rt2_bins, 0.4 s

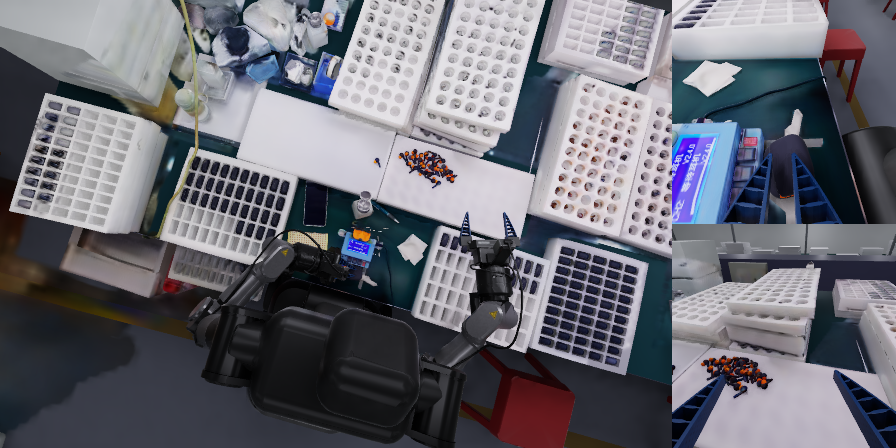R 435 -322 225, 93 25 -26, 26 -96 1, 101. L 168 -7 36, -1 -87 -50, -100 2 0, 17. Camera 245 76 1287, 5 1 -100, 27 -96 1

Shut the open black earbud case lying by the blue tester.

0 128 128 128 128 128 128 0 126 127 120 128 128 128 210
